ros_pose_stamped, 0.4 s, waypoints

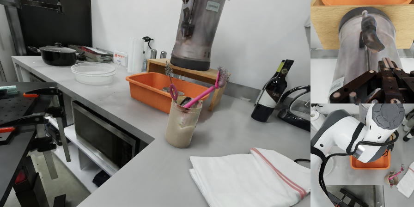R 724 105 468, 43 24 -87, -48 88 1, 1. Camera 318 -512 299, 43 80 -42, 90 -41 14
pose: {position: {x: 0.7240, y: 0.1052, z: 0.4681}, orientation: {x: -0.240, y: 0.937, z: 0.067, w: 0.246}}
gripper: {position: 0.0005}

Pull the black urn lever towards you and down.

pose: {position: {x: 0.7269, y: 0.0951, z: 0.4440}, orientation: {x: -0.238, y: 0.936, z: 0.065, w: 0.250}}
gripper: {position: 0.0000}
